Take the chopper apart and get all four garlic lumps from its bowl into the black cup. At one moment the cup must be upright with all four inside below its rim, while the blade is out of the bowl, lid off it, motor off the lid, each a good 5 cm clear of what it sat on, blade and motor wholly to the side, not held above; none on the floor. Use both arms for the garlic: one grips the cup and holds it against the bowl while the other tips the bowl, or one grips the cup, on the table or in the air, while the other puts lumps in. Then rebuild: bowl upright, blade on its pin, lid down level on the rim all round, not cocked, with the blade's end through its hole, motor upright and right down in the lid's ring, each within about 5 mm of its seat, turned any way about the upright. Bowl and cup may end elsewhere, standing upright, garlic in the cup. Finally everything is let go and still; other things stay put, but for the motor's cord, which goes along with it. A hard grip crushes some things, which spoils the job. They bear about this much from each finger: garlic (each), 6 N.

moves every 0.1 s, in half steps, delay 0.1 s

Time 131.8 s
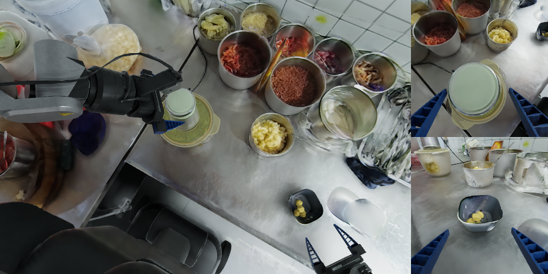C577 R595694220463535586592500539100e586613167 L482640308563576517527499404100e379573276

L474442502504496498500e489432456
L479448504504494498500e490448458
L486466503504494498500e494468471
L495488503e498486487
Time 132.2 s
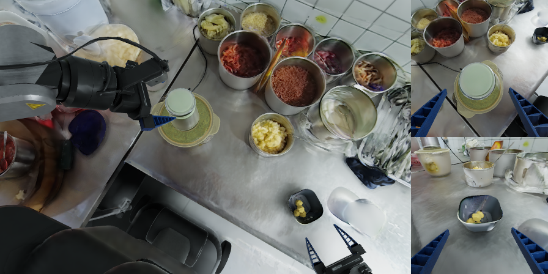C577 R595694220463535586592500539100e586613167 L479630308564574521530501405100e377562270

L496502500
hold
hold
hold
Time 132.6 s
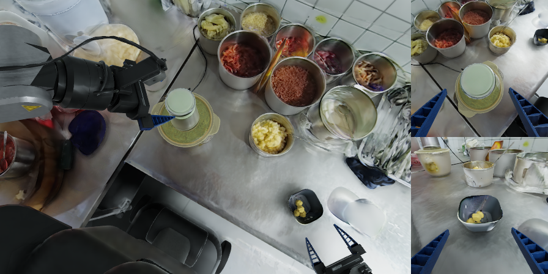C577 R595694220463535586592500539100e586613167 L479630308563574521530501405100e377561269

hold
hold
hold
hold
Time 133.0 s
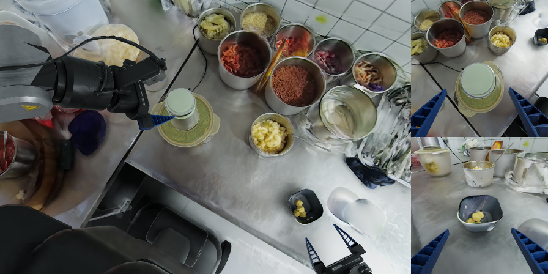C577 R595694220463535586592500539100e586613167 L478630308563575521531501405100e377561269

hold
hold
hold
hold
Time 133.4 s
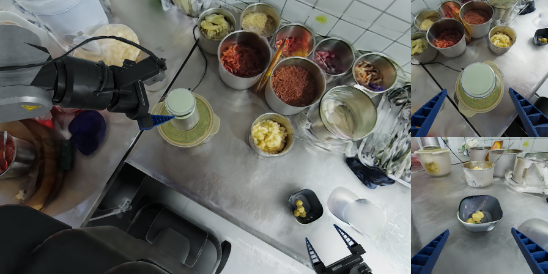C577 R595694220463535586592500539100e586613167 L478630308563575521531501405100e377561268

hold
hold
hold
hold
